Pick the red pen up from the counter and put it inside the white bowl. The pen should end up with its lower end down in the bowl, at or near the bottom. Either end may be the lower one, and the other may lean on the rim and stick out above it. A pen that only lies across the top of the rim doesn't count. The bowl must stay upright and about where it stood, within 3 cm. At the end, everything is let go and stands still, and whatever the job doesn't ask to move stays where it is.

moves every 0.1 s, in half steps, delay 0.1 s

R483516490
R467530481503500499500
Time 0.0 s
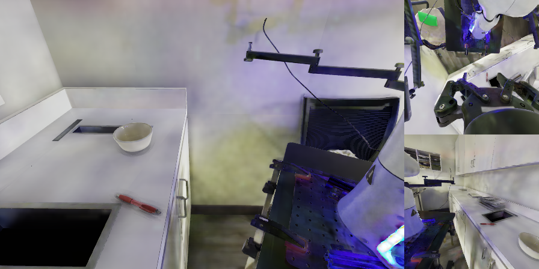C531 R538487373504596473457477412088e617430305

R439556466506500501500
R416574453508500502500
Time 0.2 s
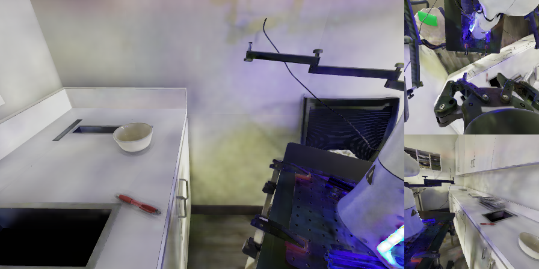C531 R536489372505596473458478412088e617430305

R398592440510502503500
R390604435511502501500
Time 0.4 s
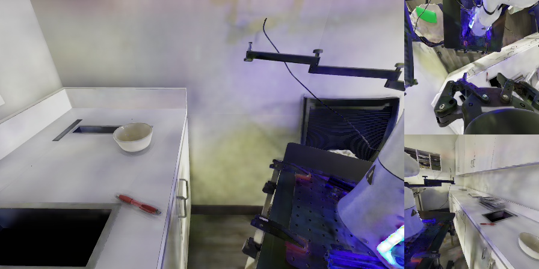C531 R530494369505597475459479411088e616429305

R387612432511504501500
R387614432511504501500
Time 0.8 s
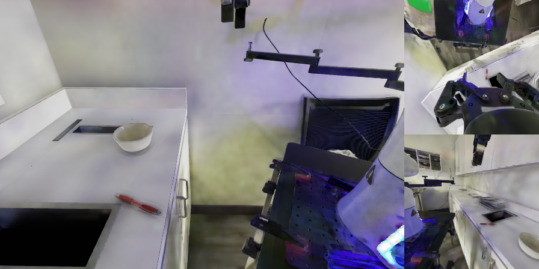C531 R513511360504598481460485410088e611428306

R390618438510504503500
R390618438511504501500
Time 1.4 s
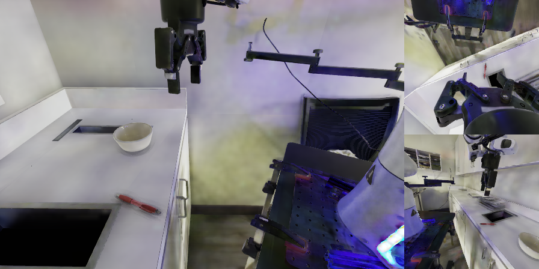C531 R490537345502599490461492408088e592425312

R394632444509504500500
R394632444509504500500
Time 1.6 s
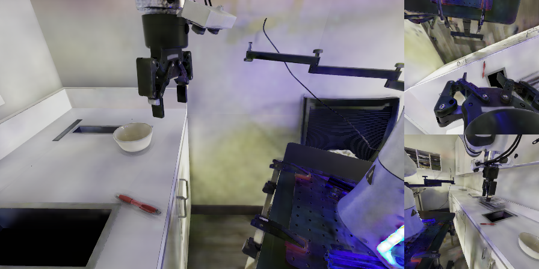C531 R483547341502600493461494408088e583425314

R391632450509502500500
R390636454511502501500
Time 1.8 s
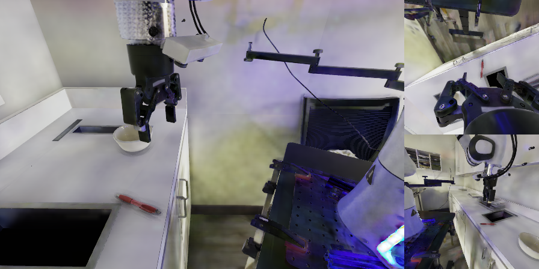C531 R476557336501600495460496408088e573426316

R400632462509502500500
R411626466507502499500
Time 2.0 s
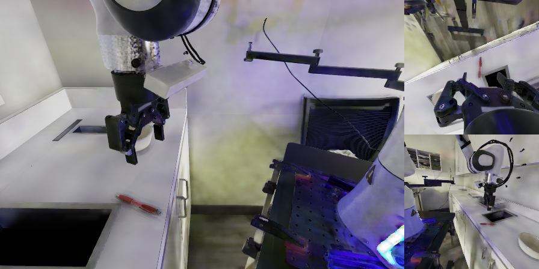C531 R470566332501600497461498408088e562429317

R427608475
R438588483
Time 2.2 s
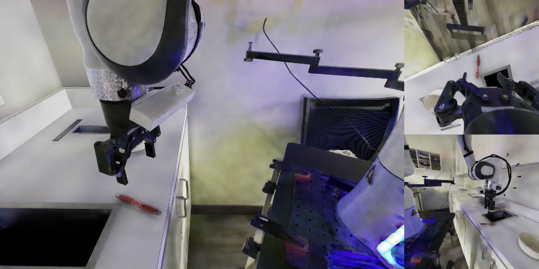C531 R465576330501600498461499408088e552433318

R456554493
R469526498
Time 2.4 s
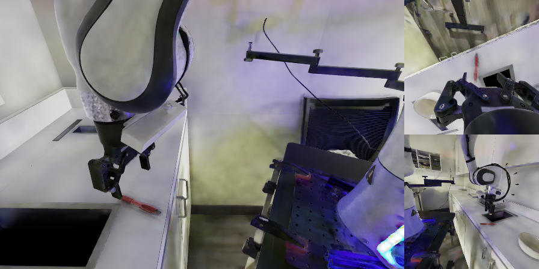C531 R462583328502600498461499408088e546437319

R478506502
R483496502
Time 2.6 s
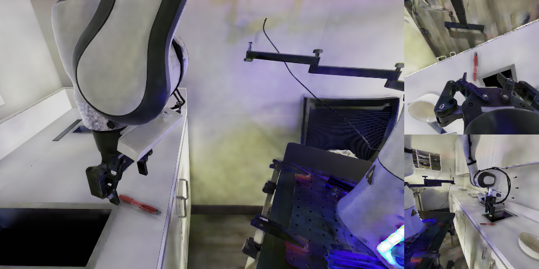C531 R460586328502600498461499408088e543439320

R487494502
R490496501
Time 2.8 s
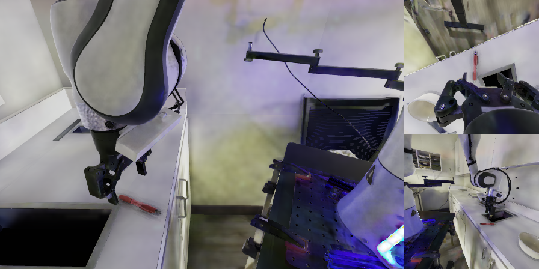C531 R459585328502600499460499408088e542439320

R493498501
R496500500
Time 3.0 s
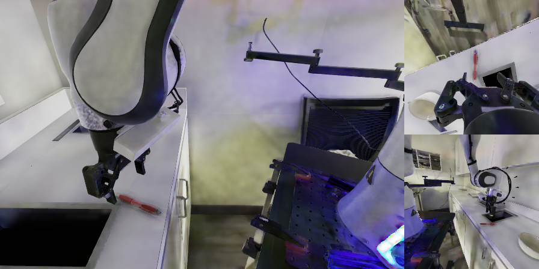C531 R459585328501600499460500408088e542439320

hold
hold
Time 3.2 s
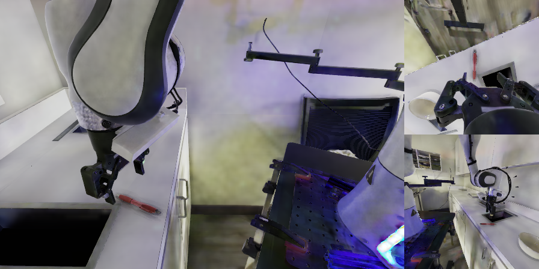C531 R458585328501600499460500408088e542439319

hold
hold
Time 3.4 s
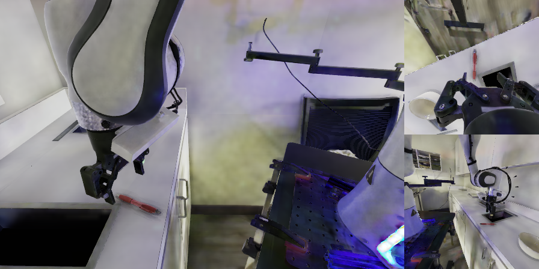C531 R458585328501600500460500408088e542439319

hold
hold
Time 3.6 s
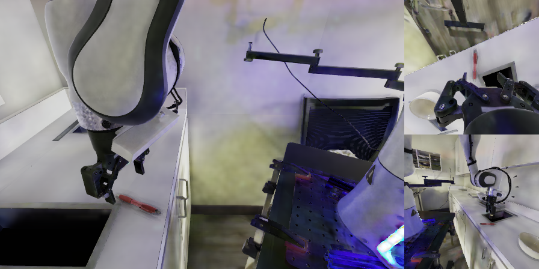C531 R458585328501600500460500408088e542439319

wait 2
R504526514500500500460
R510554526500500500460
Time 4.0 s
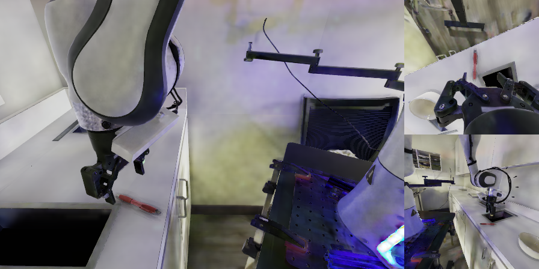C531 R458585328501600500460500408087e542440319

R510578526500500500460
R511594522500500500469
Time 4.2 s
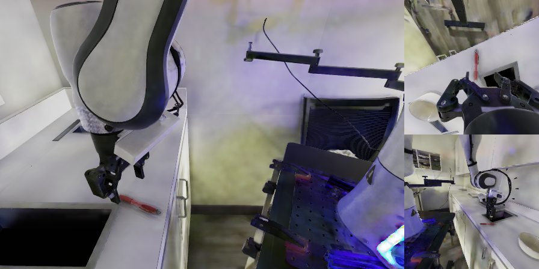C531 R459588330501600500459500409070e540441320

R507584513500498500475
R501568507500498500485
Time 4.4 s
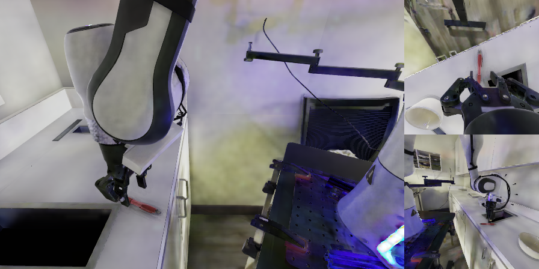C531 R460595331501600500458501409050e536444321

R495540504499498502495
R494518503
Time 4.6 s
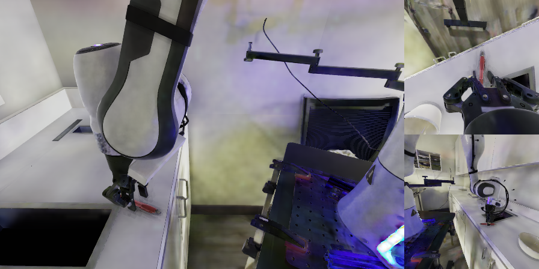C531 R461601332501600500458501409040e533447322

R495502502
R496496502
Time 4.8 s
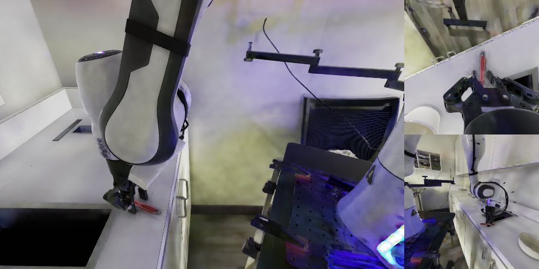C531 R460603332501600500458501409040e532448322

R499494502
R502496501
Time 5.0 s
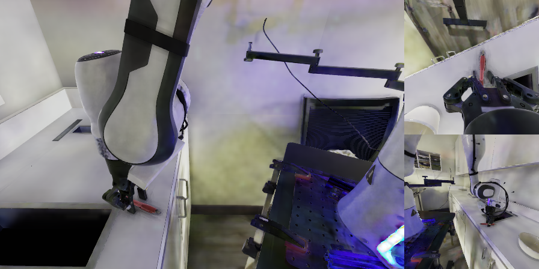C531 R460602332501600500458501409040e532449322

R502496501
R502498501
R502498501
R502498501
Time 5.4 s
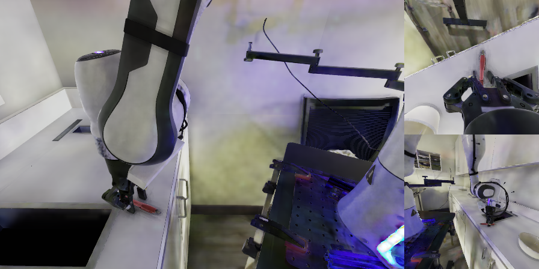C531 R459602332501600500459501409040e532449322

R503498499
R503498499
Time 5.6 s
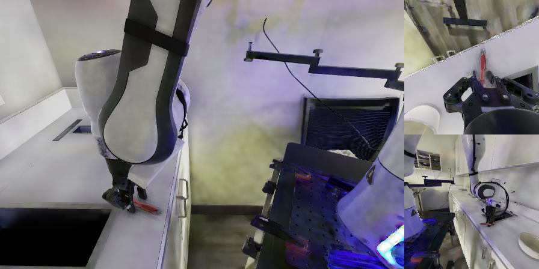C531 R459602332501600500459501409040e532449322

R502498497
R502498497
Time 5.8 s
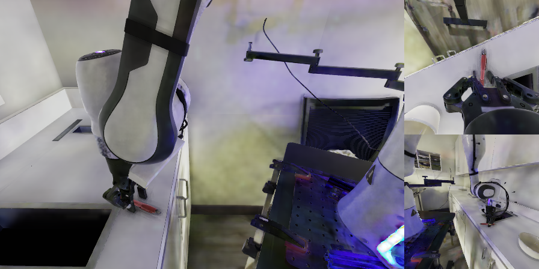C531 R459602332501600500459501409040e532449322

R503498495
R502498497498500499461
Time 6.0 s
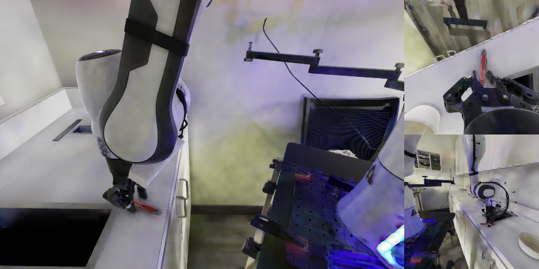C531 R459602332501600500459501409040e532449322

R502498497498500499461
R503498499500500500464
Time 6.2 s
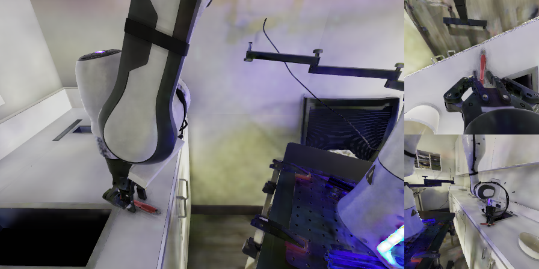C531 R459602332501600500459500409032e532449322

R503498499500500500474
R503498499500500500484
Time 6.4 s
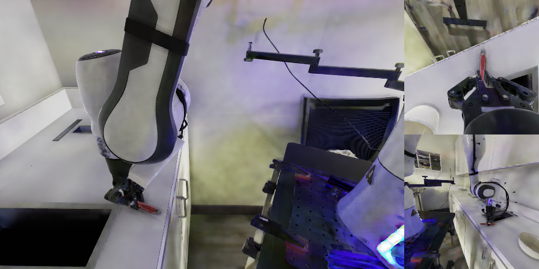C531 R459602332500600500460500409014e532449322

R503498499500500500489
R503498499500500500489
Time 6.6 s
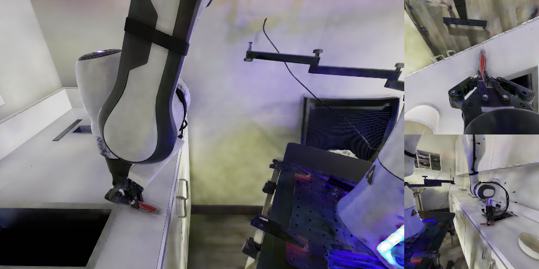C531 R459602332500600500460500409012e532448322

R503498499501500498489
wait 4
R502474501
R501446503
R494408522503504502490
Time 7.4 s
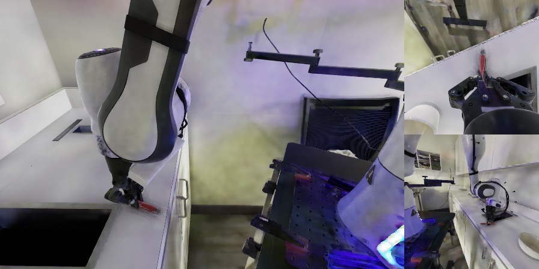C531 R459601332500600500460500409012e533448322

R490380542506506506490
R480372580512516516490
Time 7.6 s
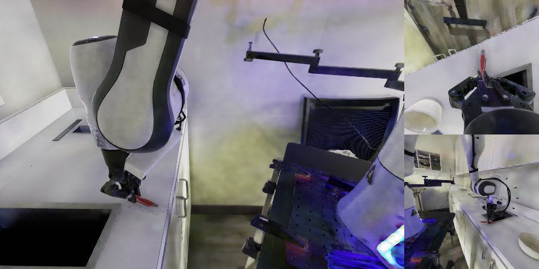C531 R458595333499600501459500409012e536445322

R475378610518524522490
R469402636522530526490
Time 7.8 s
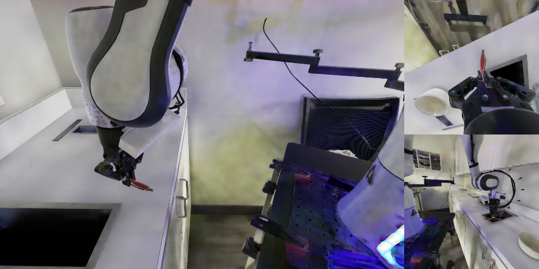C531 R455585339494600503456501410012e541440321

R460424648524532530490
R450450653525532533490
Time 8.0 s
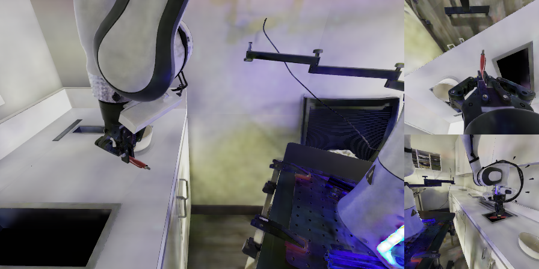C531 R453576350488599509450502413012e545438321

R444468657527534534490
R435484661527534534490
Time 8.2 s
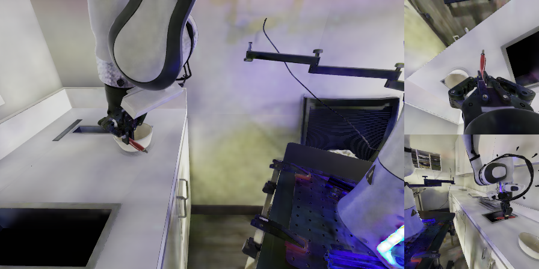C531 R450571362481597517443503418012e547437322

R424496664526532535490
R419512656525530533490
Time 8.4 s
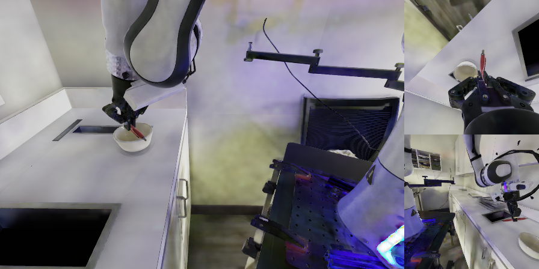C531 R448568374475594524436503423012e545438323

R420522650526526531490
R425530625523522524490
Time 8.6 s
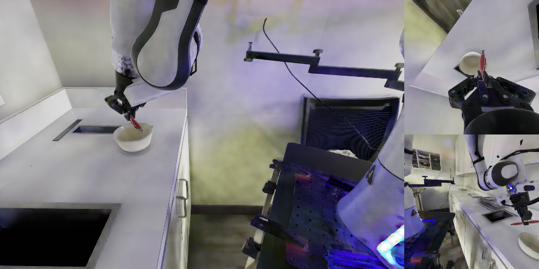C531 R444567385469590531429501429012e541441323

R430532603520516521490
R443526564515510513490
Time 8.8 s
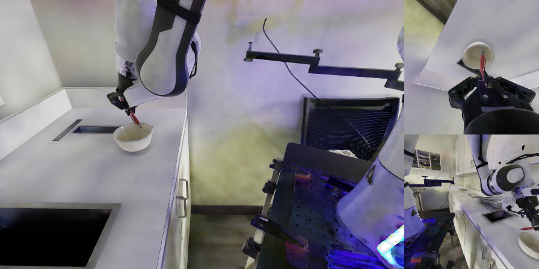C531 R441568394466586538425500433012e536445323

R455520539511506509490
R464514519506502506490
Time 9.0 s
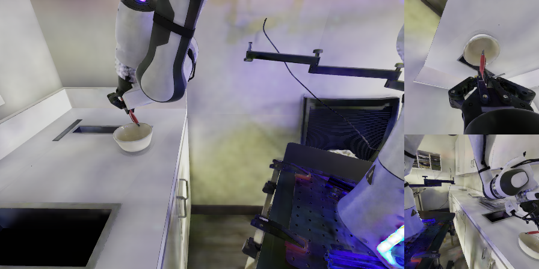C531 R439570399465584541424500435012e532449323

R472508509504502505490
R476508510
